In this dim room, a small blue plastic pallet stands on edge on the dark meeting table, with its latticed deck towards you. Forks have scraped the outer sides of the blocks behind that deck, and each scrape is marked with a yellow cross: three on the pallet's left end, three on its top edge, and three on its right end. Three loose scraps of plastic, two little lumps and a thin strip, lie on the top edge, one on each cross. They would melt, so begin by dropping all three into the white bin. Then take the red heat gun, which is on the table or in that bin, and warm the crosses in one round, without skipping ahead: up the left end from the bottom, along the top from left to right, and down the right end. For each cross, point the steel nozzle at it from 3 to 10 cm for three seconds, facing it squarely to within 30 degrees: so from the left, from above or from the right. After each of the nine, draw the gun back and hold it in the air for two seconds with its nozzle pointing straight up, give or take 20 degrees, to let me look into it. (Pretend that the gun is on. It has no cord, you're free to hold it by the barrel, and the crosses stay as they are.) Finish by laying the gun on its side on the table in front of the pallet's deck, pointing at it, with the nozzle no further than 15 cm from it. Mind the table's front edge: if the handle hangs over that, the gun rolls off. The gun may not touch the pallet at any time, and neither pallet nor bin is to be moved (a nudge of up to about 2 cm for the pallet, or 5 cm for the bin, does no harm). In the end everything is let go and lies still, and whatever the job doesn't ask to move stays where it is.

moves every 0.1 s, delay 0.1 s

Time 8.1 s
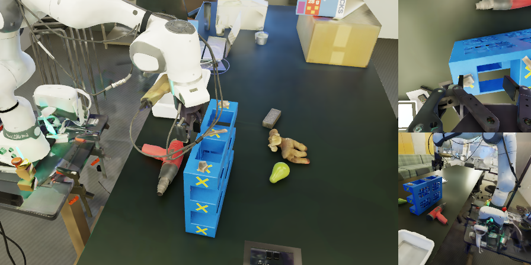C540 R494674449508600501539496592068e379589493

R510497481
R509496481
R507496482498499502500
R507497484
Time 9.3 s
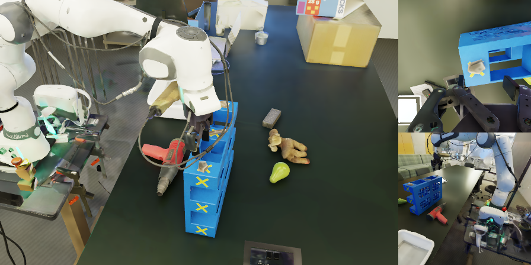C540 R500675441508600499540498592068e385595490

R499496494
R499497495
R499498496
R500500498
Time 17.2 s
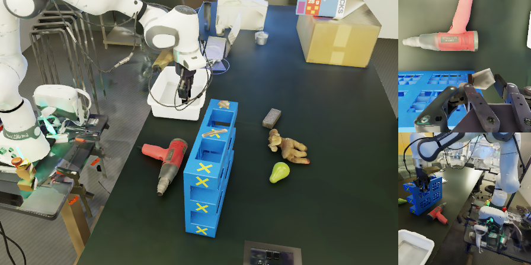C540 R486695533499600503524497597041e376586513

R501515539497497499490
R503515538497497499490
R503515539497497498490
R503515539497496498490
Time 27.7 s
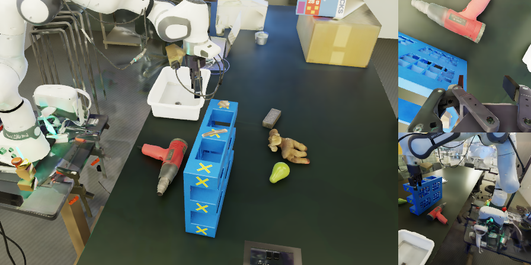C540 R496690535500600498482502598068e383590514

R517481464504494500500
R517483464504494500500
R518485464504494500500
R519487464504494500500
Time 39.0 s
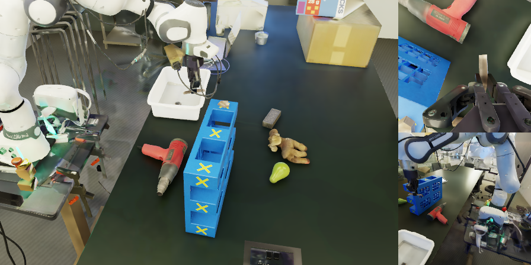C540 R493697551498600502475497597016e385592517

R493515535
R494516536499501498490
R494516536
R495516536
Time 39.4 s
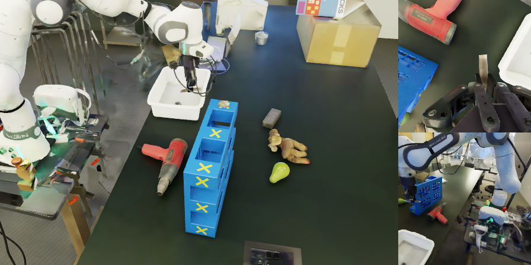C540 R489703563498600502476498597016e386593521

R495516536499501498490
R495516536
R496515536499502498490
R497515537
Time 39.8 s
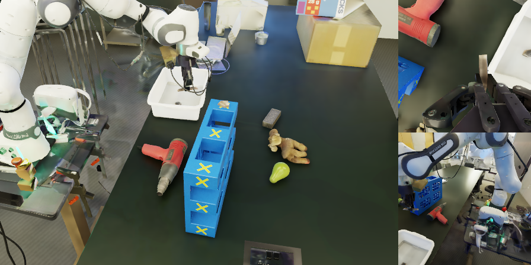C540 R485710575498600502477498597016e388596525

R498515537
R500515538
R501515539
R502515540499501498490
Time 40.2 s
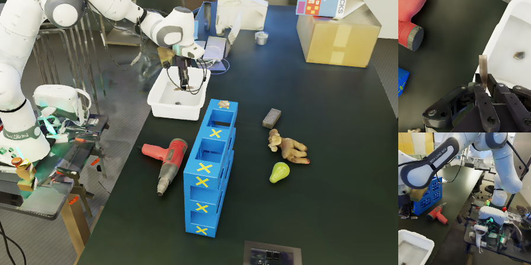C540 R481716587498600502478498598016e390599530

R503515541
R503515541499502498490
R504515541499502498490
R504516541
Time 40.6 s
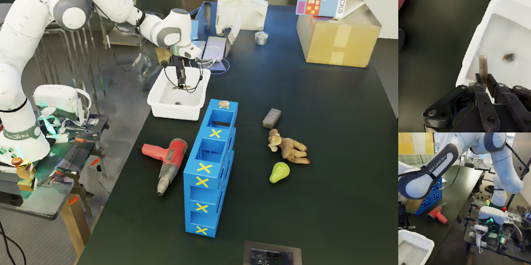C540 R478722597497600501479498598016e392603535

R504516541
R505516541
R505516542500501497490
R505518541500502497490
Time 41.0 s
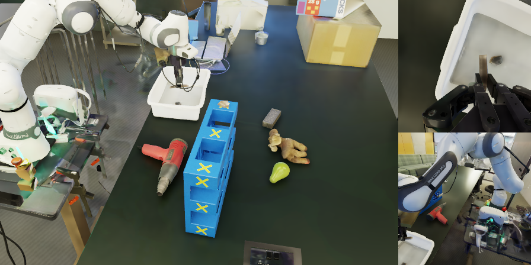C540 R475728609497600501480498598016e394609541

R505520539499502497490
R507525533499501497490
R510527527499501497490
R512523518
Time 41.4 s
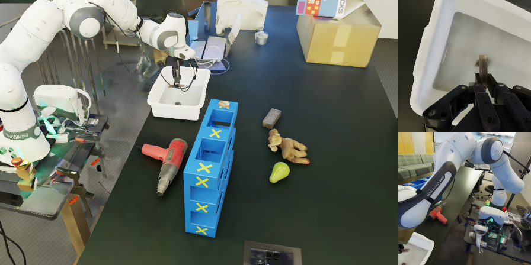C540 R471736622497600501481498598016e395617547

R514520511
R515517506
R515513504499501497490
R514511503499500497490
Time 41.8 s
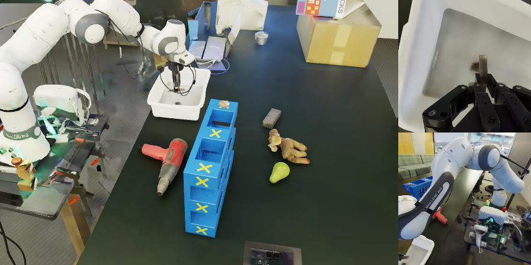C540 R471744625497600501482498598016e397623551

R513507503499500497490
R513505503499500497490
R513504502499500497490
R513504502499500497490
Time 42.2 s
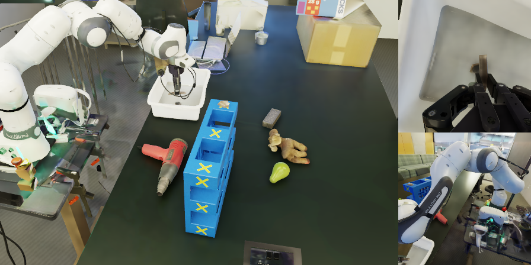C540 R471749626497600501482498598016e398626552

R512504502499500497490
R512504502499500497490
R512501502499500497522
R512498501499500497522
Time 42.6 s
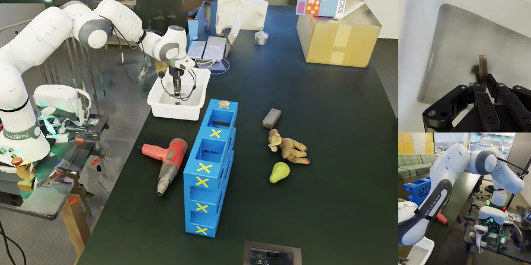C540 R471751626496600501483498598016e398628552

R512495501499500497522
R512494501499500496512
R512494501499500497500
R511495501499500497500
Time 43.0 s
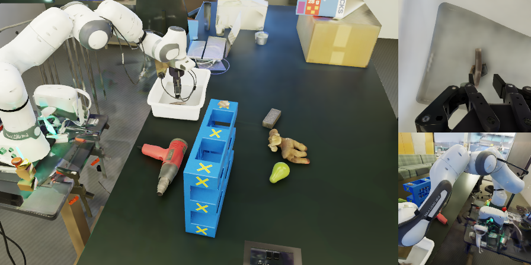C540 R472752626497600502483498598038e398628552

R509495500
R506497500
R503499500
hold
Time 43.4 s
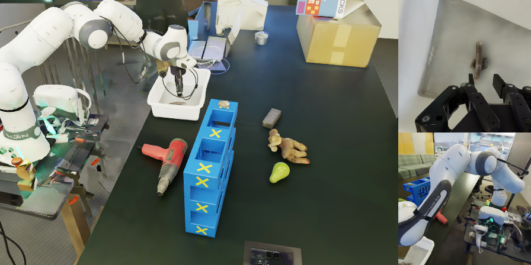C540 R474750626500600501483499598038e398629553

hold
R499501499
R499500498
R499499498
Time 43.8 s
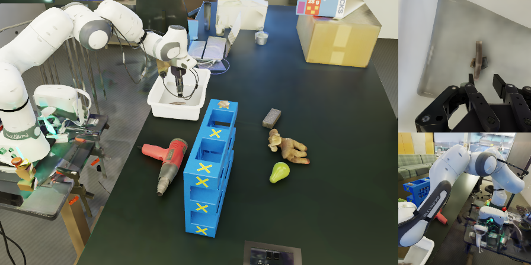C540 R475751626500600501483499598038e398629553

R499499498
R499499499
hold
hold
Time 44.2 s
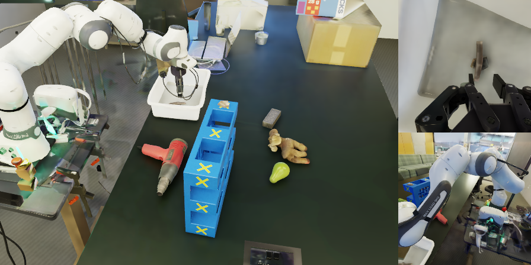C540 R475751626499600501483499598038e398629553

hold
R499486499
R499473499
R503454490
R505438481
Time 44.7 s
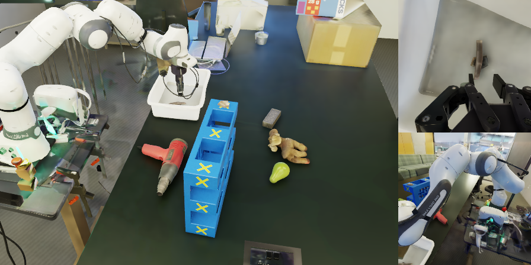C540 R475748626500600500483500599038e398628552

R508439469500500500530
R508447460501500500530
R505461454501500501527
R503471453501499501517
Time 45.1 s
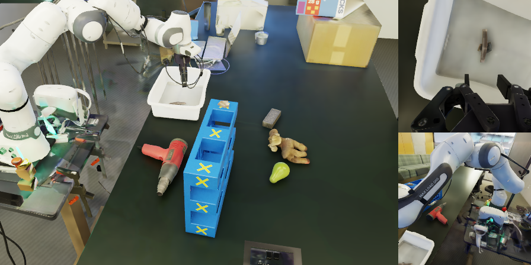C540 R482731620502600500485501599056e396619548

R501476454502499501508
R501476456
R502475457502499501500
R502474459
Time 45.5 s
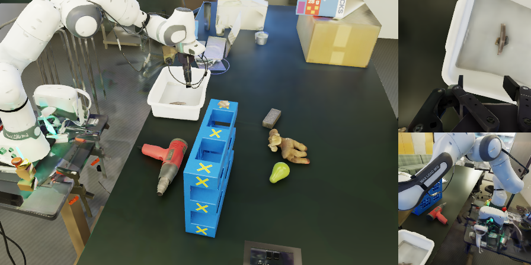C540 R487724607503600499486502599069e395612542

R502474459503499500500
R502474460503499500500
R502474460503499500500
R502474460503499500500
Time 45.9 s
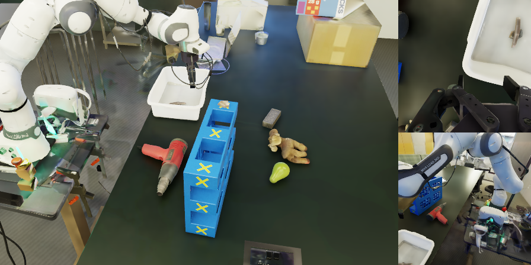C540 R492717595505600498488503599069e394607536

R502474460503499501500
R502474460503499501500
R502475461504499501500
R502475462504499501500
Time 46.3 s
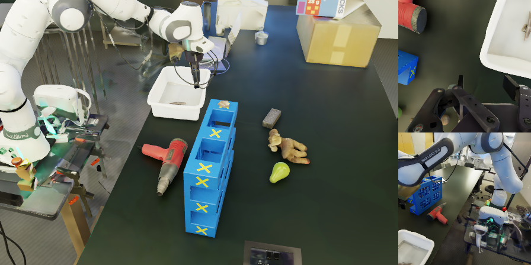C540 R497710583507600498489503599069e393603531

R502475462503499500500
R502475462503499500500
R502475463503499500500
R502475463504499501500
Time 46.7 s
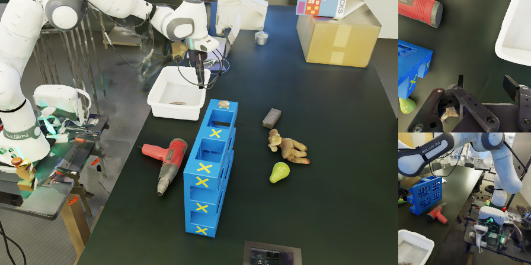C540 R502702572509600498490503599069e391600527

R503476463504498501500
R504476463504498500500
R506476464503498500500
R506475465503499500500
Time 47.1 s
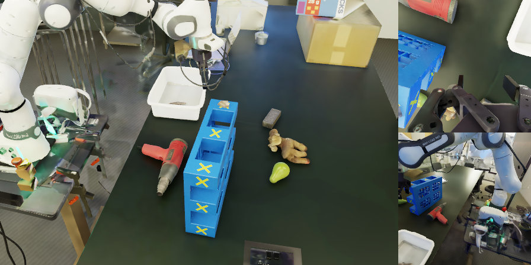C540 R506696560510600498491502600069e390597523

R507475466504499500500
R509475466504499500500
R511477465504498500500
R513478465504498499500
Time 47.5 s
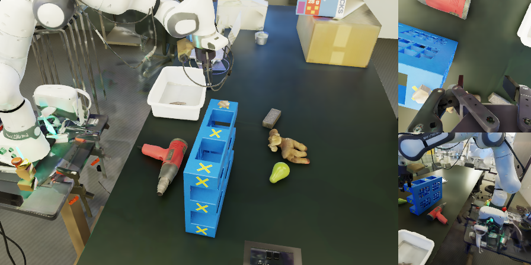C540 R509689548511599498493503600069e389595519

R514480465504498499500
R514480465504498499500
R508486478504498500500
R508488480504498500500
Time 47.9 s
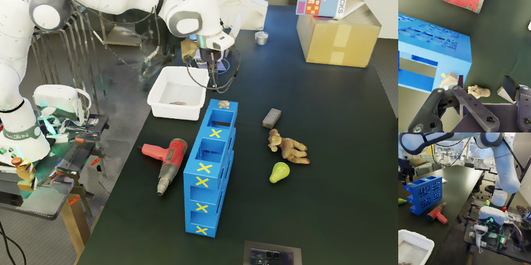C540 R514683535513599498494503600069e389595516

R508490483504498500500
R509491483504498500500
R507493489504498500500
R508495490504498500500
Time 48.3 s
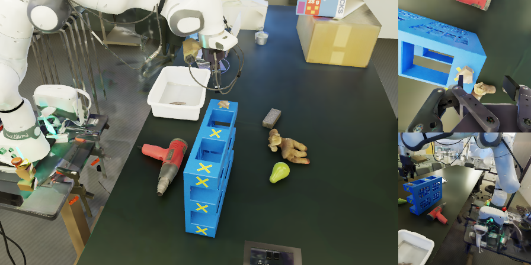C540 R516679528513599498495503600069e389595514

R508497493504497500500
R508498493504497500500
R507498494505497500500
R507498494505497500500
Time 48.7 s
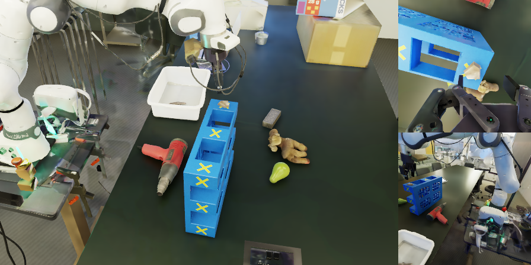C540 R518678525514599498495503600069e390596513

R506498495504497500500
R506498495504498500500
R506499496504498500500
R505500498504497500500
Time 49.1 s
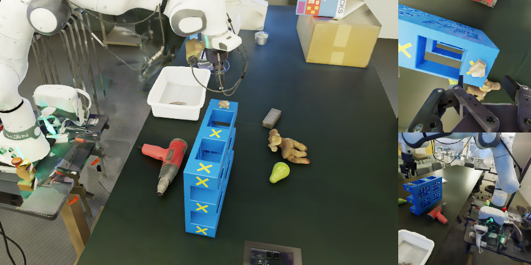C540 R519676522514599498495503600069e391596512

R504501501504497501500
R503501503504497501500
R503501504504497500500
R503501504504497500500
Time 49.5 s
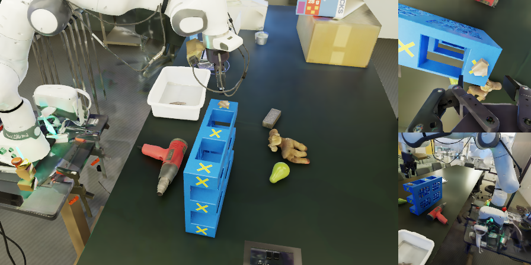C540 R519676521514599498495503600069e391597511

R502502504504497500500
R503502502503498500500
R502501501
hold
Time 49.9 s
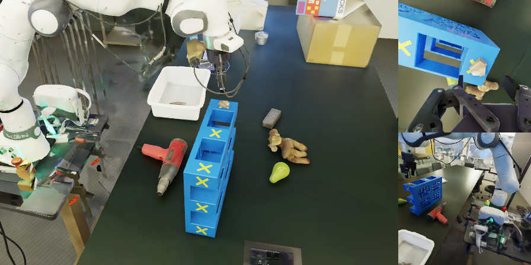C540 R520677522513599501493500600069e391597511

hold
hold
hold
R500511500500499500487
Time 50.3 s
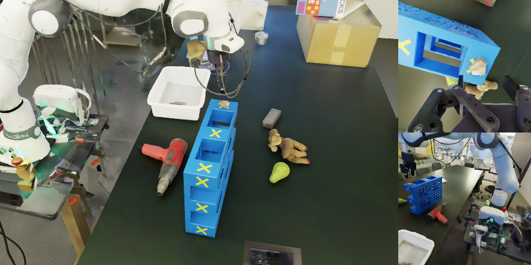C540 R520677522513599501493500600069e392597511

R500522499500498500487
R500522499500499500490
R502525498500498499500
R502524499
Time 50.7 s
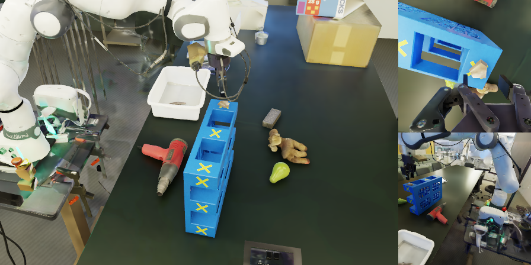C540 R520681522512599502491499600055e393599511

R501523499
R499517499
R499515500500499498500
R498512500
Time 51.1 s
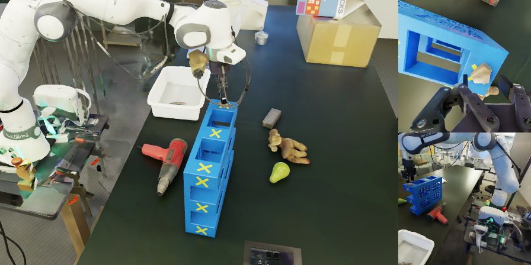C540 R521686521512599502490499600055e395600511

R498512500
R498512499
R498512499
R499512499
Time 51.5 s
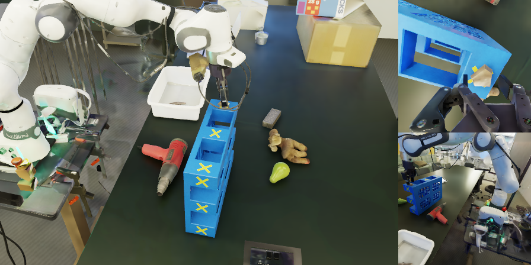C540 R522690522512599502490499599055e395601511

R498511499
R498508499
R498505499
R497503499
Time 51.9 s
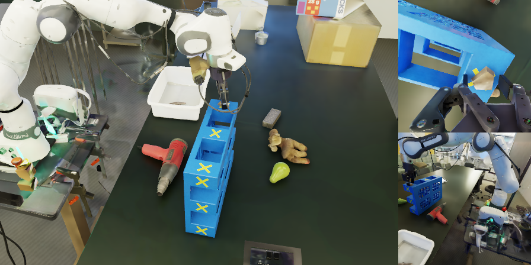C540 R522692521512599502490499599055e396602511

R497502499
R497502500
R496502499
R496500499500499500460
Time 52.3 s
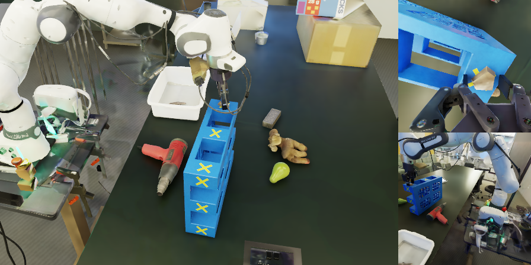C540 R522693522513599502490499599055e396602511

R495499499500499500460
R496500499500500500460
R496501501500500501460
R498502501500500501462
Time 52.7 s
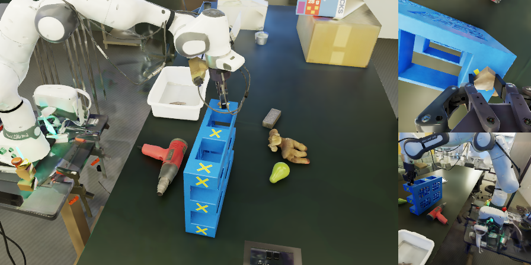C540 R522692521514599503489499599038e395601510

R498502501500500501462
R498502501500500501462
R498502501
R498502501
R498502501
R498502501
R498502501
R498502501
R498502501
R498502501
R498502501
R498502501
R498502501
R498502501
R498488502
R498474503
R492471515500498501490
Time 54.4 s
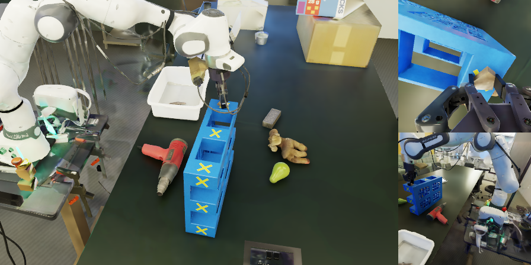C540 R521692522514599503489499599038e395601510

R490469526499496500490
R486476535499494500490
R483486540498494500490
R482494540497494501490
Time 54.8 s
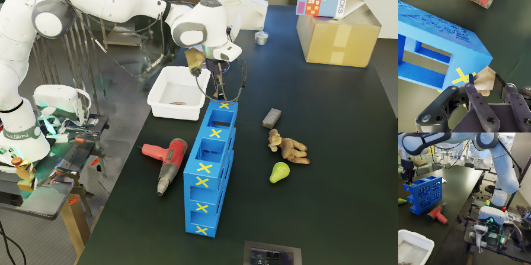C540 R519687528513599504485498599038e393598512

R482497538497494501490
R483500535496495500490
R484501533496495499490
R486505531496495499490
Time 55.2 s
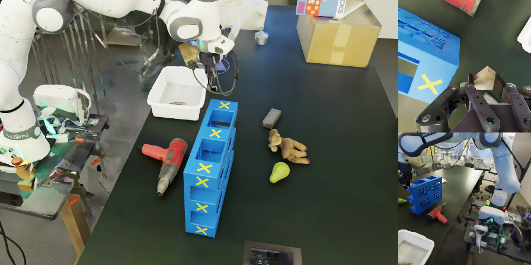C540 R511689544509599505476497597038e390596516

R488509531497496498490
R491512531497496498490
R492513531497496497490
R494514532497496497490
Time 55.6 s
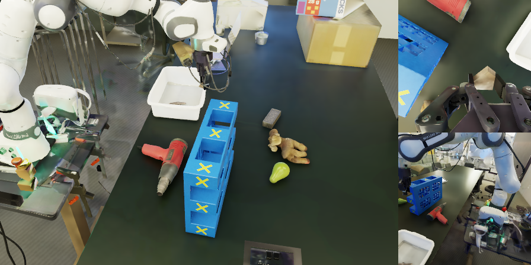C540 R504694556506600504469498595038e389596519

R495515533497496497490
R496516533497496497490
R498517534498496497490
R499518535498496497490
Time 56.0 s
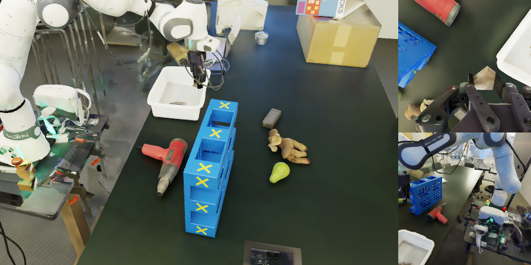C540 R498700567504600503462499593038e389596522

R500518535498496497490
R500519536498496496490
R500519536499495496490
R500519537499495497490
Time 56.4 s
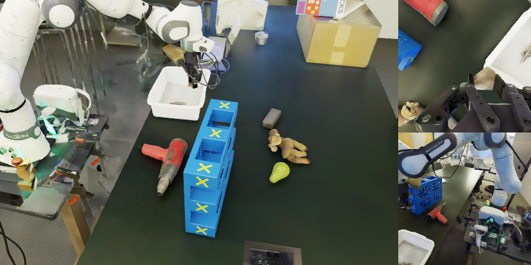C540 R493706576503600503457499590038e390598526

R500519537499496497490
R501519537499496497490
R502519538499496497490
R503519539499496497490
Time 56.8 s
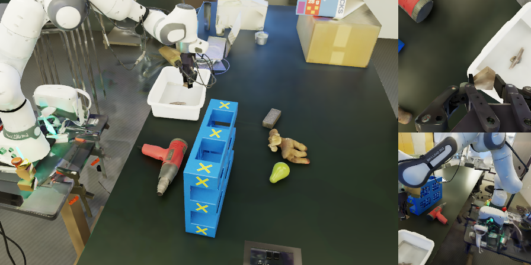C540 R486714589501600502449498586038e391601530

R504519540499496496490
R506519541499496496490
R507519542499496496490
R507519543499496497490
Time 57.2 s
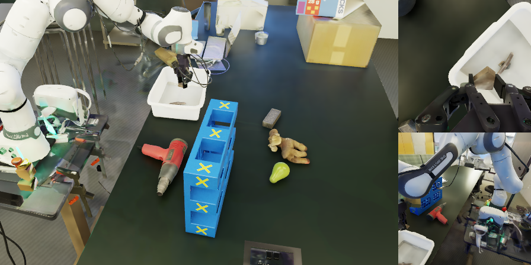C540 R480721599499600502443498582038e392604535

R508520543500496497490
R508520543500496497490
R508521543500496497490
R508523543499496497490
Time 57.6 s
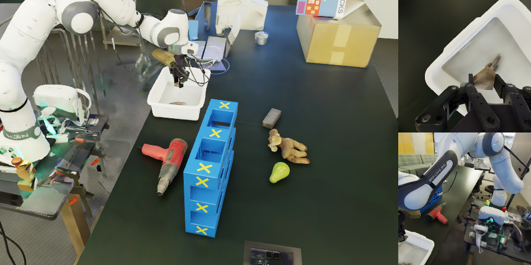C540 R475727611498600501438498578038e394609540

R508525543499496497490
R510530537499496497490
R512531531499496497490
R516526522500498497490
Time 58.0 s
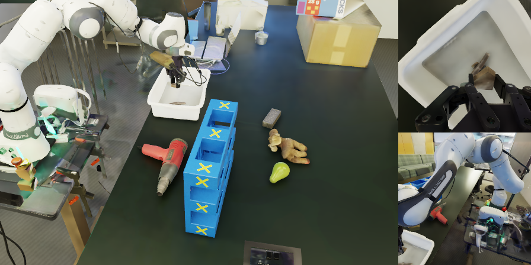C540 R470735621497600501432497574038e396616546

R520524515500499497490
R522520511500500496490
R523518509500500496490
R522516509501499495490
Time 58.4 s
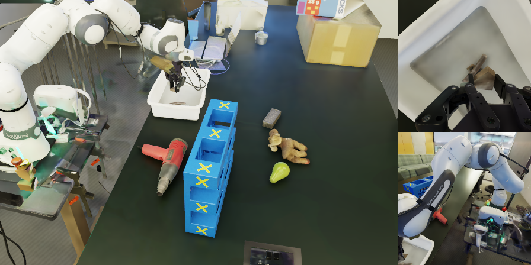C540 R469743624495600500431496572038e397622549

R521513509501499495490
R521510509500499495490
R520509508500500495490
R521508508500500495490
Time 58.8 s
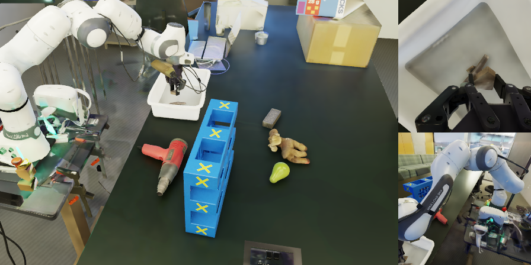C540 R469747625495600500431496572038e399625549

R521509507500500495490
R521508506500500495490
R521506506500500495522
R521503506500500495522
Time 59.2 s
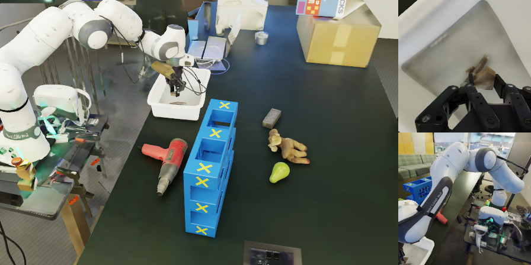C540 R469750625495600501431496572038e399626550

R522501505500500495522
R522500505500500495514
R521500505500500495500
R519500505500500495500
